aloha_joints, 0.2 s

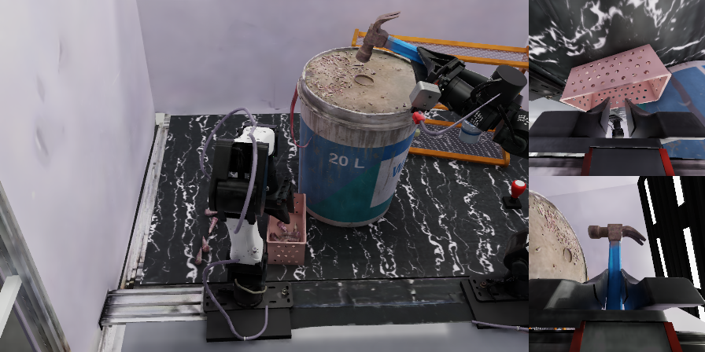R joints 61 55 58 13 12 -89, 221 -49 482, 64 71 28, -14 -25 96, 25. L joints -11 74 47 -59 8 -81, 190 208 83, 6 -15 -99, 94 -34 11, 32. Camera -738 297 997, 76 -3 -65, -4 -100 0
[-0.195, 1.287, 0.824, -1.031, 0.141, -1.419, 0.35, 1.057, 0.953, 1.019, 0.229, 0.206, -1.557, 0.27]

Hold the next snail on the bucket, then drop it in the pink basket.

[-0.173, 1.286, 0.873, -1.092, 0.134, -1.414, 0.35, 1.057, 0.952, 1.019, 0.229, 0.206, -1.557, 0.00]
